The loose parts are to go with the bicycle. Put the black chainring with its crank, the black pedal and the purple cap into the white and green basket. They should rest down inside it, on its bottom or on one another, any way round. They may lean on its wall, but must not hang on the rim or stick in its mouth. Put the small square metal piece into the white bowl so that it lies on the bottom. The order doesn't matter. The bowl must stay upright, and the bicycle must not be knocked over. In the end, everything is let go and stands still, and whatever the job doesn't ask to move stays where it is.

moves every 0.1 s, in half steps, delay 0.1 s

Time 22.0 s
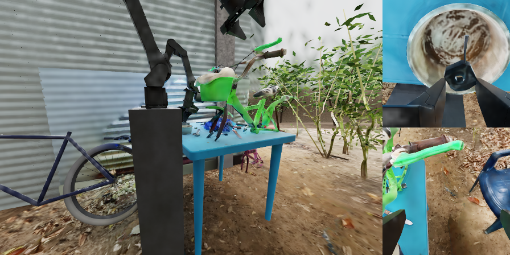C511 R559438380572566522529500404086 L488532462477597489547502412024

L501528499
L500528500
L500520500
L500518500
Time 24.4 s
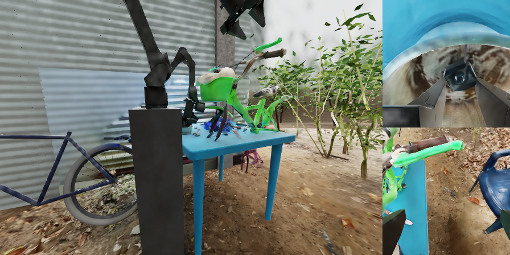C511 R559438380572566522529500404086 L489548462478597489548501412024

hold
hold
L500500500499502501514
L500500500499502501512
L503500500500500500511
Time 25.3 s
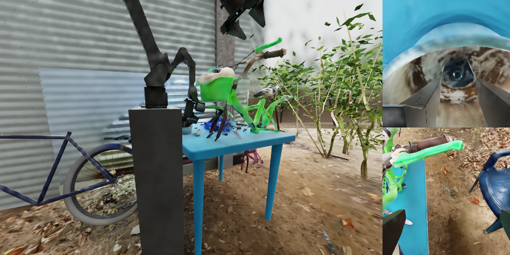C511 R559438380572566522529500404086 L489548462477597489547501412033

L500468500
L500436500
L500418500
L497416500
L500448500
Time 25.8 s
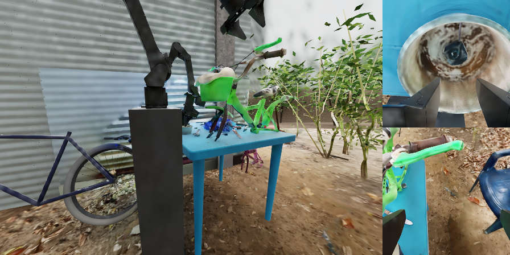C511 R559438380572566522529500404086 L489536462477597489547501412033

L500482500
hold
hold
hold
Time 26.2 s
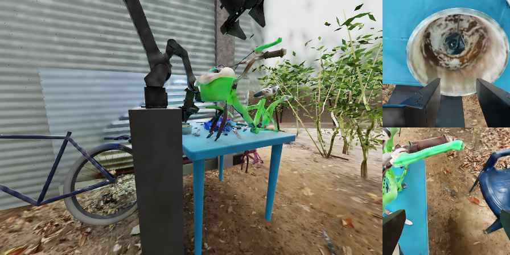C511 R559438380572566522529500404086 L489531462478597489547501412033

hold
L507498510500490500500
L515496519500480500500
L520496525501476499500
L515498516501482499500
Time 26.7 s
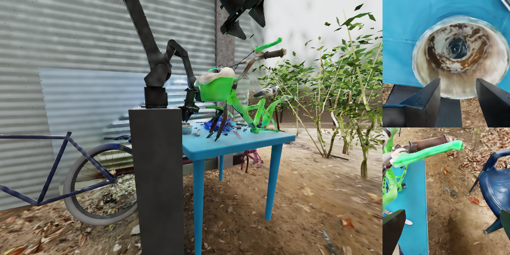C511 R559438380572566522529500404086 L491531465479597487556502417033

L514496517500482500500
L515496522501480501500
L517496528501476501500
L513496520500482500500
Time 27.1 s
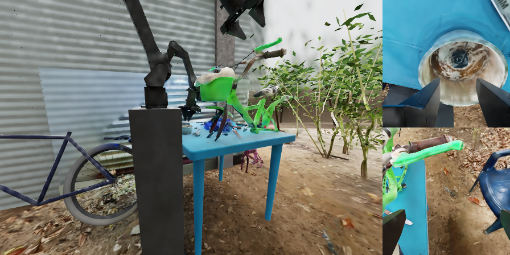C511 R559438380572566522529500404086 L494530468480597486565502424033

L512496522500482500500
L512496524500480500500
L513496526500476500500
L512496522500480500500
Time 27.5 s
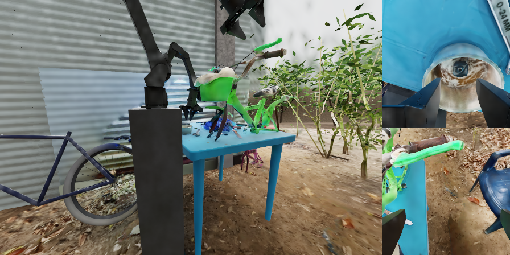C511 R559438380572566522529500404086 L496530474482597483576503436033

L509498522501482501500
L510498526501480501500
L510496529501478501500
L510496526500480500500
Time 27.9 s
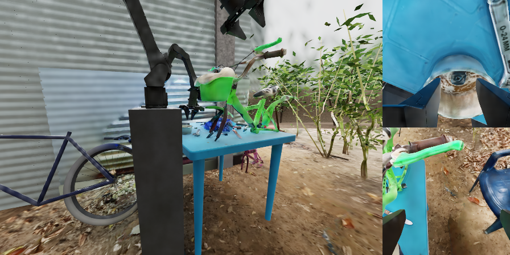C511 R559438380572566522529500404086 L498529478483597482583504445033

L510496526500480500500
L510498526500480500500
L510498529500478500500
L508498526500480500500
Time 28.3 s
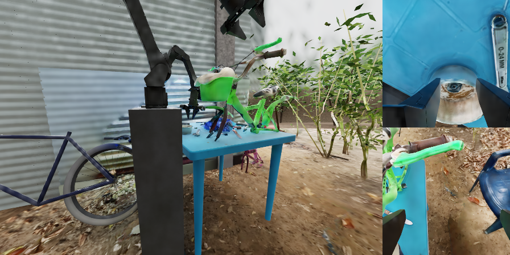C511 R559438380572566522529500404086 L500529483486597480590504457033

L508498526501480501500
L509498527501480501505
L509498530500480500505
L507498529500480500500
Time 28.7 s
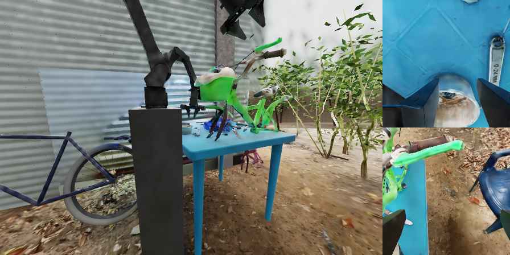C511 R559438380572566522529500404086 L502529488488597479595506470036

L509500527500480500500
L507500529500480500500
L507500531501478499500
L507500529500480500500
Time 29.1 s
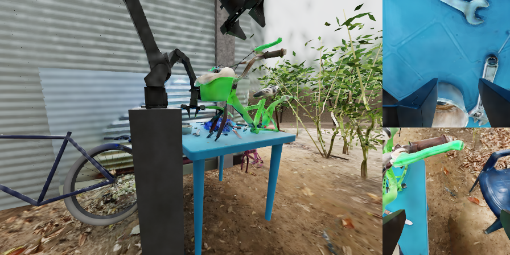C511 R559438380572566522529500404086 L503529493491597478599506484038

L507502529501480501500
L509500530500480500500
L506500530500480500500
L506500530500480500500
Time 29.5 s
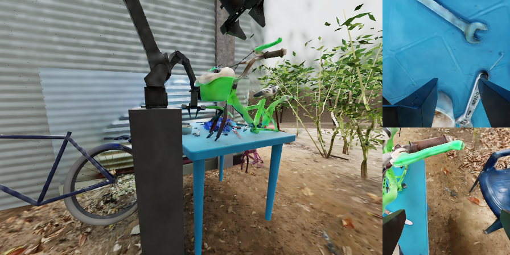C511 R559438380572566522529500404086 L505529499493597477600506498038

L504502519500486500500
L504500519501486501500
L505502523501484501500
L509500530501480499500
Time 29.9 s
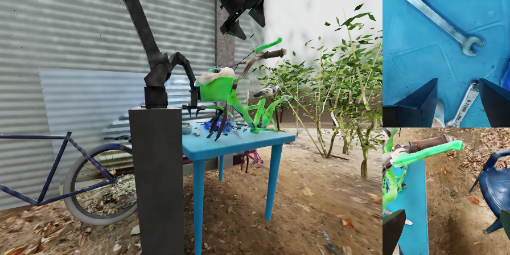C511 R559438380572566522529500404086 L506529503495597477599507509038

L507500531500480500500
L505500520500488500500
L505498520500488500500
L505500523500484500500
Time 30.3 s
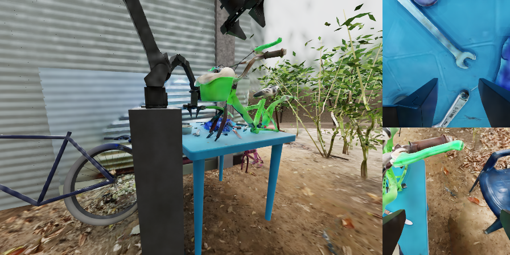C511 R559438380572566522529500404086 L507529508497597477598507520038

L509498530501478499500
L506498530503478500500
L505498517500488500500
L504498519500488500500
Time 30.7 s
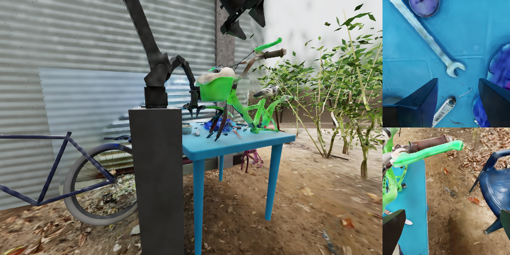C511 R559438380572566522529500404086 L508529514501598478594507533038

L506498524501484499500
L509496530501480499500
L507496531501478499500
L504496519500488500500
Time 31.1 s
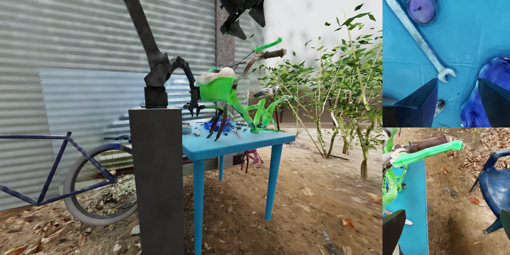C511 R559438380572566522529500404086 L509529518503598479590507543038

L504496519500488500500
L505496523500484500500
L507494531501480499500
L506494530501478499500
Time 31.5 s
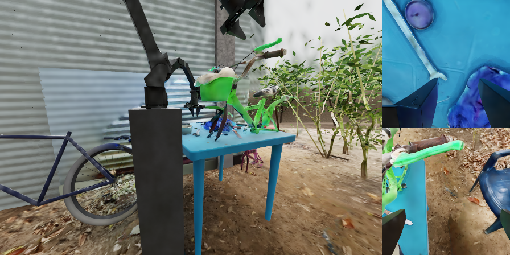C511 R559438380572566522529500404086 L510528523505598480584507554038

L507492529501480499500
L505492528501480499500
L506492530501480499500
L505492528501478499500
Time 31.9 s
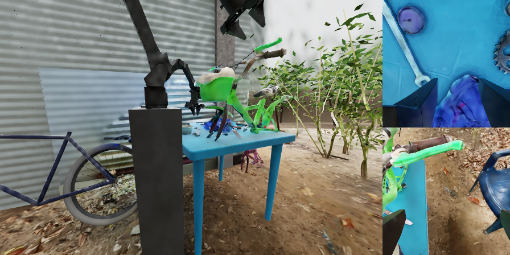C511 R559438380572566522529500404086 L511527528508598482577505564038

L505492528501478499500
L505492528501480499500
L505494528501480499500
L505494528501480499500
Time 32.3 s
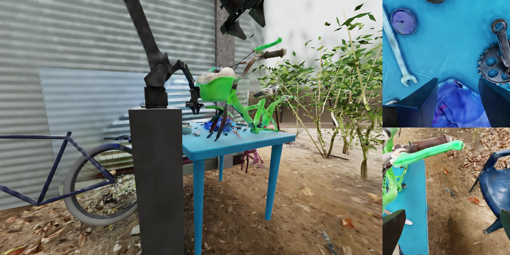C511 R559438380572566522529500404086 L512526534511598484567504574038

L505494528500480497500
L505494528500478497500
L503496530500478497500
L505496528501480499500
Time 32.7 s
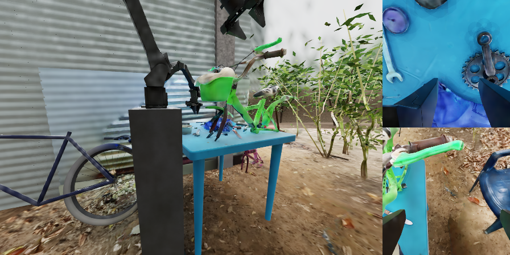C511 R559438380572566522529500404086 L513525539514598487555504583038

L505500526501482499500
L503504524500482497500
L503506521500484497500
L503506521501486499500
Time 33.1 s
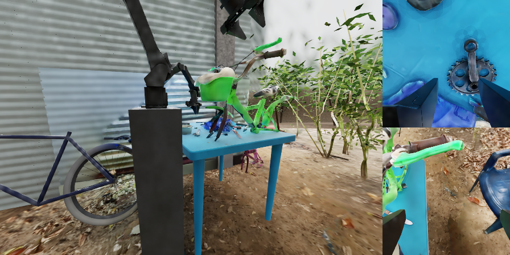C511 R559438380572566522529500404086 L513525544516598489544503590038

L504504519501486499500
L502504514500490500500
L503506509499494499500
L500512506
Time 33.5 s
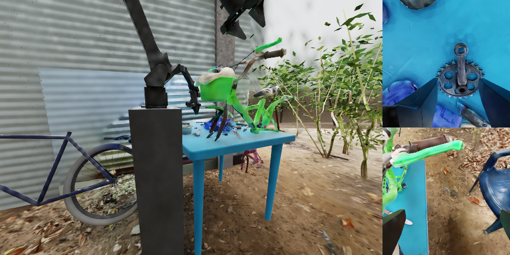C511 R559438380572566522529500404086 L514526547517598491537502593038

L500514503500496500500
L501510504
L501510504
L500510503500498500500
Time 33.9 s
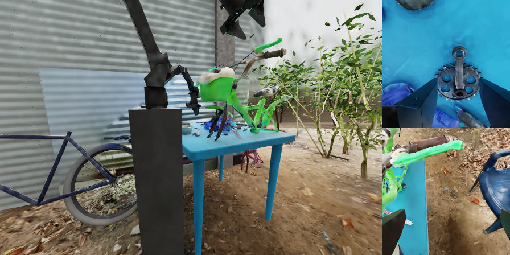C511 R559438380572566522529500404086 L514529548518598491535502594038

L501508504
L501508504500498500500
L501508504500496500500
L500510503
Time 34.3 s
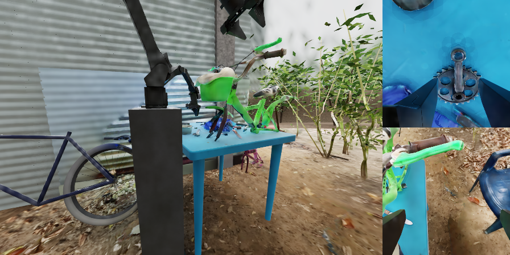C511 R559438380572566522529500404086 L515531548518598491534502594038

L501510504
L500510503500498500500
L501508504
L501508504501496499500
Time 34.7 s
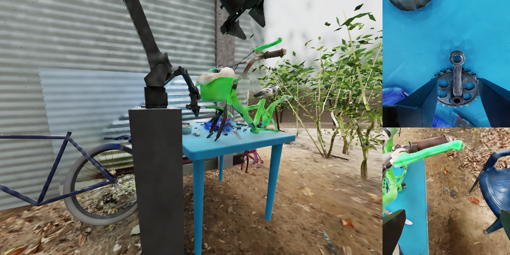C511 R559438380572566522529500404086 L515532549518598492533502595038

L500506503
L500504503
hold
hold
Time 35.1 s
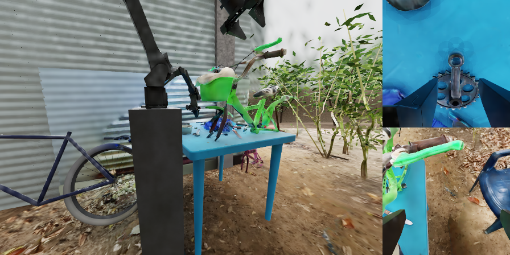C511 R559438380572566522529500404086 L515533549519598492531501595038

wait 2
L500512500
L503522500
L504526502
L503524500499498501500
L504518502
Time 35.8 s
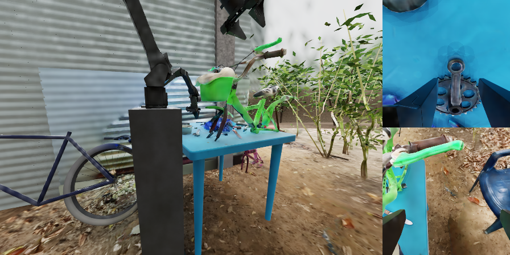C511 R559438380572566522529500404086 L515537549519598492531502595038

L503516503
L504516502
L503516503
L503514500
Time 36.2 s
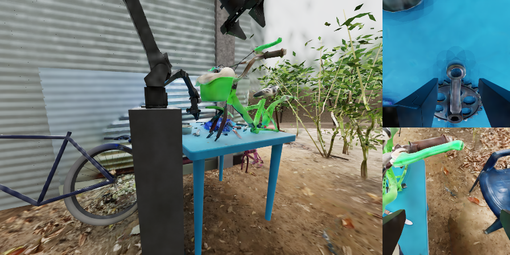C511 R559438380572566522529500404086 L516541549518598492530502595038

L501512501
L501512501
L501512499
L500510500
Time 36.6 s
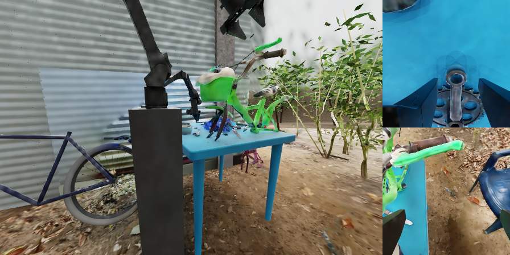C511 R559438380572566522529500404086 L516544549518598492530502595038

L501504501
L501506501
L501508499
L503508500
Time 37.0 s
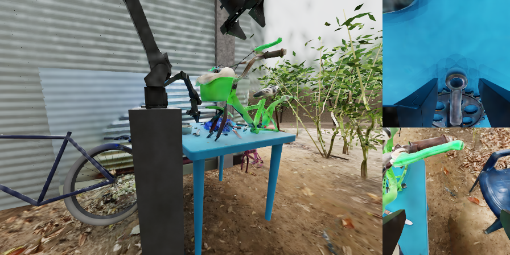C511 R559438380572566522529500404086 L516545549518598492530502595038

L501508499
L500510500
L501508501
L501508501
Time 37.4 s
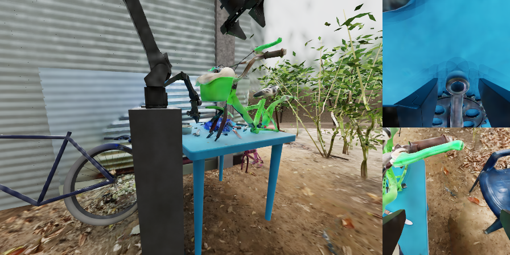C511 R559438380572566522529500404086 L516547549518598492530502595038

L501510499
L503508500
L500504500500498500462
L500500500500498500462
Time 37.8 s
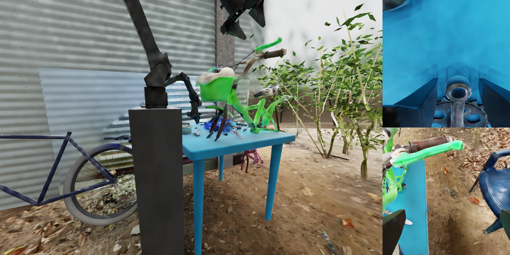C511 R559438380572566522529500404086 L516549549518598492530502595030

L500498500500500500477
L501498501500500500484
L501498501501500499484
L500498500501500499484
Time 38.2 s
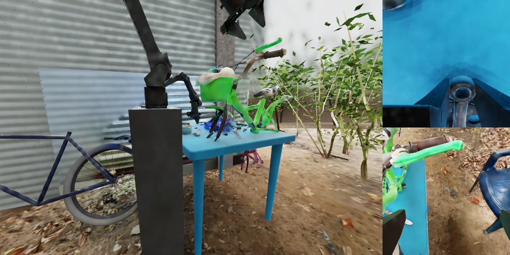C511 R559438380572566522529500404086 L516549549518598492530502595017

hold
hold
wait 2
L496490501
L493478501
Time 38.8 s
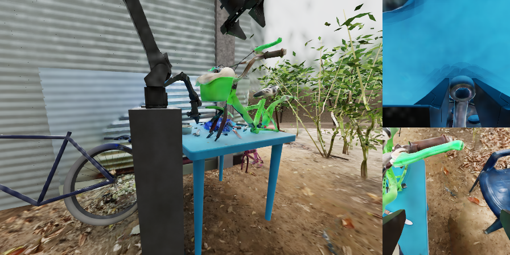C511 R559438380572566522529500404086 L516548549518598493530502596017

L491470503
L491470503
L496482501
L500480500
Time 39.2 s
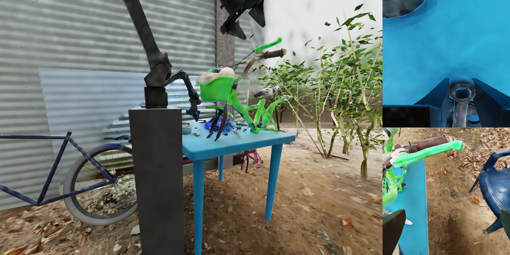C511 R559438380572566522529500404086 L515543549518598493529502596017

L499476499500504500490
L499470499
L499470499501504499490
L501468499
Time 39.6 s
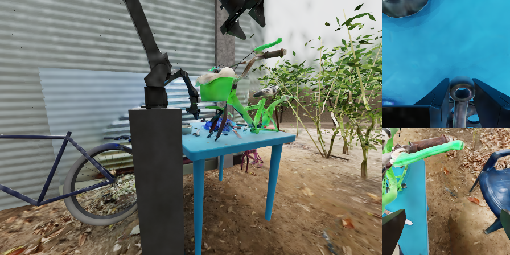C511 R559438380572566522529500404086 L514539549518598493531501595017

L500468500501504499490
L499472499
L500472497501506499490
L500470494503508500490
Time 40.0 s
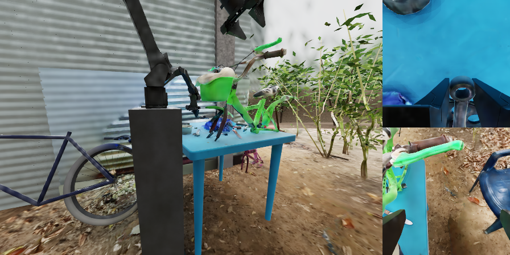C511 R559438380572566522529500404086 L514533549519598493533501594017

L499470493504508499490
L499470493503508497490
L497470494501508499490
L499470496503508500490
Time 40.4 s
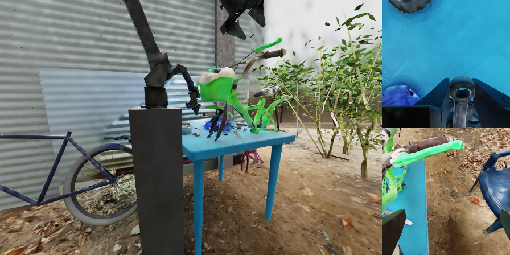C511 R559438380572566522529500404086 L514526548519598493539498592017

L500470494504508499490
L502474493503508500490
R500500497 L500474492503508500490
R502500496 L499472490503508497490
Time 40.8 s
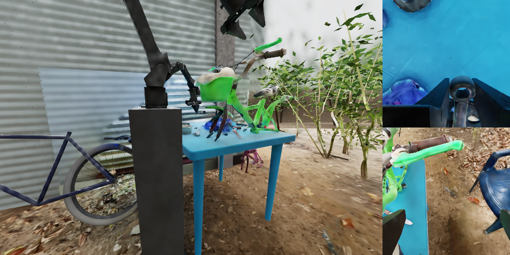C511 R559438380572566522529500404086 L514521547519598494543497590017

R502500496500502500500 L499470490503510497490
R502500496 L499470490504510499490
R502500493 L499470490504510499490
R502500493500502500500 L499472490504510499490
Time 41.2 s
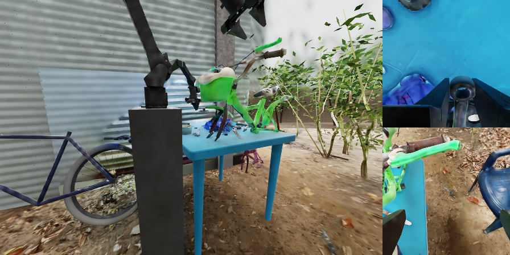C511 R559438379572566521528500404086 L514515545520598495549494587017

R502500493 L499472490503510500490
R502498496 L500476492503508500490
R502500493500504500500 L500476492503508497490
R503500489 L499474487503510497490
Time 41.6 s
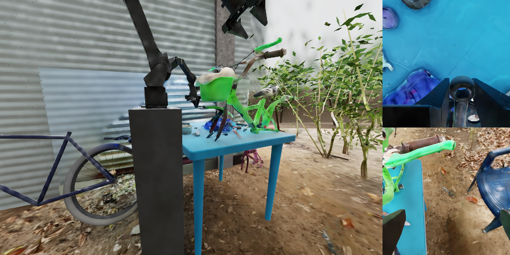C511 R560438378573566520527500404086 L514510544520598496554492584017

R503500486500504500500 L498472486504512499490
R503500486500504500500 L499474484504512499490
R503502486500506500500 L499474487504512499490
R503500486 L499474487504510499490
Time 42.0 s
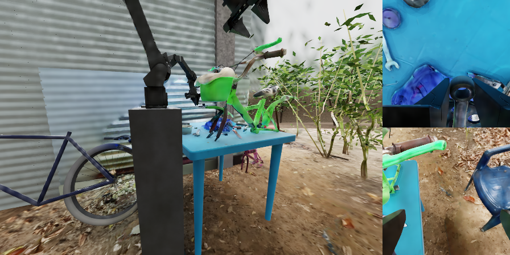C511 R560438375573566518524500403086 L513505541522598497560489579017

R505498487500504500500 L499474487504510499490
R503498486500504500500 L498476486504510499490
R503498486500506500500 L499476484504512499490
R503498483 L498476483504512499490
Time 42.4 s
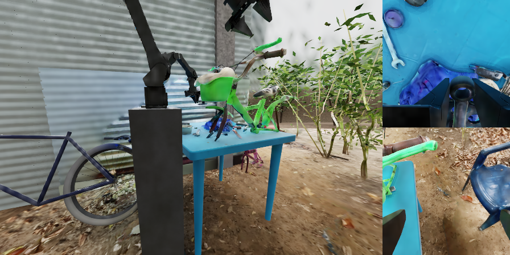C511 R561438372574566516520500402086 L513500539522597498566487574017

R502500485500504500500 L498474483504512499490
R502500485500504500500 L498476483504512499490
R503500486500506500500 L499474484504512499490
R503498489 L500482489504508499490
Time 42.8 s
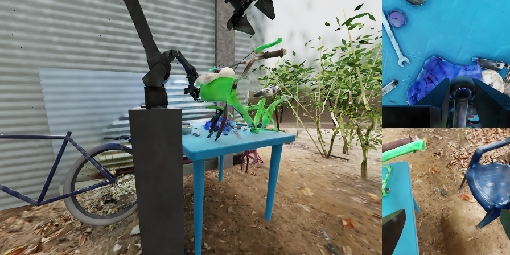C511 R561438369574566513517500401086 L513495536523597499572484568017

R503498489 L499484487504510499490
R503498486501504499500 L498482483504512499490
R502498485501506499500 L498476483504514499490
R502500485500506500500 L498476480504512499490
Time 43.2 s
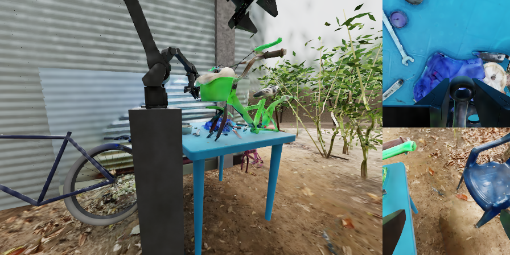C511 R562438367574566511515501401086 L512491533524597500576481562017

R502500482500506500500 L496476481506512500490
R502498485 L499478484504512499490
R500500489500504500500 L499480482504512499490
R502498490 L498478480506514497490
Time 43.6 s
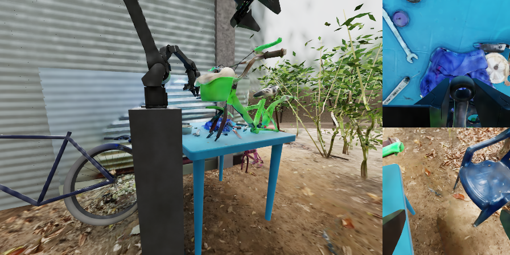C511 R562438363575566508511501401086 L512486530525597500581479554017

R500498492 L498478480507514499490
R500498492500504500500 L498478480506514500490
R502498493 L497478479504514499490
R500498494 L499484484504510499490
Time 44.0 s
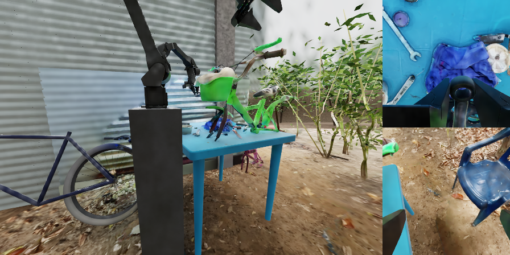C511 R562438362575566507509501400086 L512482526526597502586476546017

R500498497 L499486484504510499490
L498482480504512499490
L497478479506514497490
L497480479507516499490
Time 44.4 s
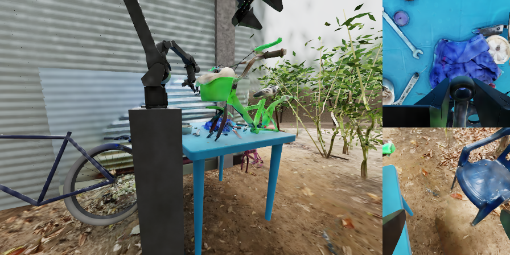C511 R562438361575566507508501400086 L511478523527596502589474538017

L498480477507516499490
L499488484504510499490
L499490484503508500490
L498484483504512499490
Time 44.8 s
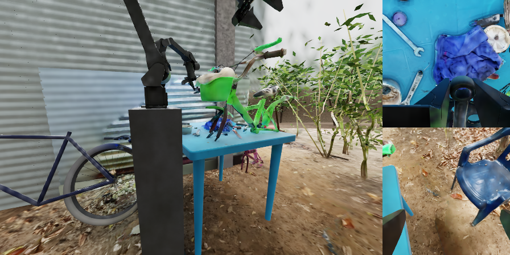C511 R562438362575566507508501400086 L511475519528596503591472529017

L498480477506514497490
L497480476507516499490
L497486479507514499490
L499484479506514497490
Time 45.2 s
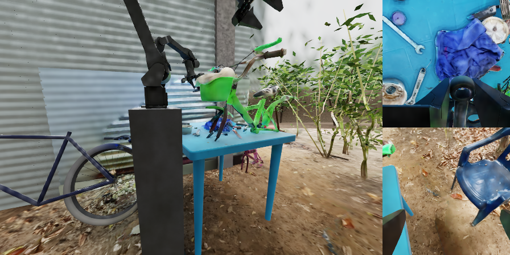C511 R562438362575566507508501400086 L510471515530595504593470519017

L499484476506516497490
L499480476507516499490
L498484474507516499490
L499486482506512497490
